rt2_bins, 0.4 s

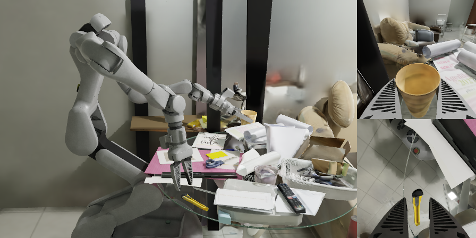R 416 -342 61, 16 -13 -98, 66 75 0, 56. L 715 375 105, 87 16 -47, 18 -98 0, 103. Camera 541 -1764 865, -10 93 -34, 99 10 0

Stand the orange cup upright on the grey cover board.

0 128 128 128 128 128 128 136 128 128 129 129 128 129 124
